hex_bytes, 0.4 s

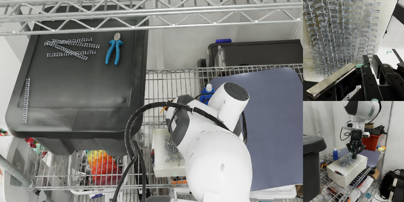R 77 1005 426, -29 95 -9, 16 -4 -99, 12. Camera 1150, -5 84 54, 100 6 0

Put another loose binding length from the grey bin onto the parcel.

80780181D7FE7F27F5FEF
